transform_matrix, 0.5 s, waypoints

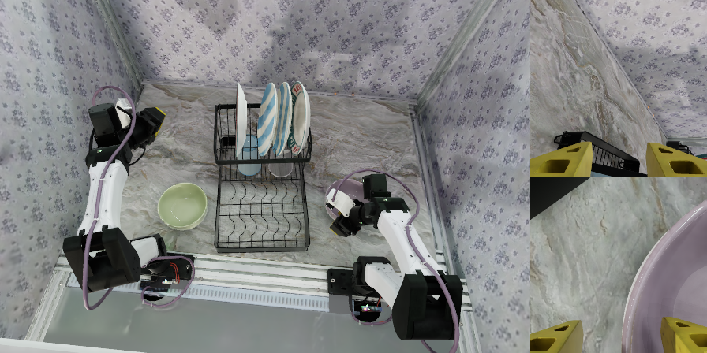R 175 -226 57, 21 40 -89, 87 -48 -1, 42. L 351 323 257, 86 -30 -40, 23 -48 85, 27. Camera -195 -22 947, 49 3 -87, 9 -100 1
right matrix: 0.437 0.875 0.208 0.175 0.778 -0.484 0.400 -0.226 0.450 -0.013 -0.893 0.057; gripper: 0.042
left matrix: 0.449 0.228 0.864 0.351 0.825 -0.477 -0.303 0.323 0.343 0.849 -0.402 0.257; gripper: 0.027

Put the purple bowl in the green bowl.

right matrix: 0.433 0.874 0.221 0.177 0.780 -0.486 0.395 -0.225 0.453 0.002 -0.892 0.072; gripper: 0.000
left matrix: 0.448 0.229 0.864 0.351 0.826 -0.477 -0.302 0.323 0.343 0.849 -0.403 0.257; gripper: 0.028
